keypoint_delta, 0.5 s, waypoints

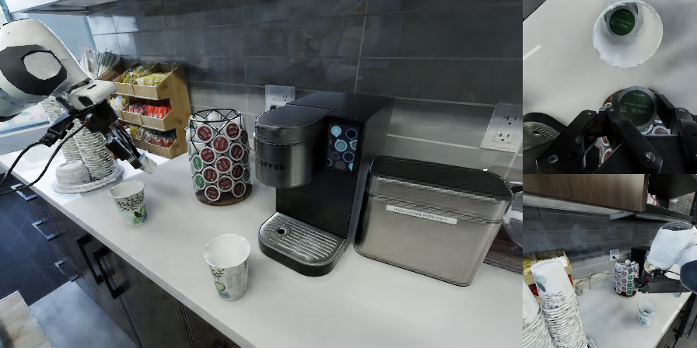R -342 277 623, 36 92 16, -37 -2 93, 48. Camera 463, -1 47 89, 100 3 0

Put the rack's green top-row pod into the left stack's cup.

R496493496426517510451520434
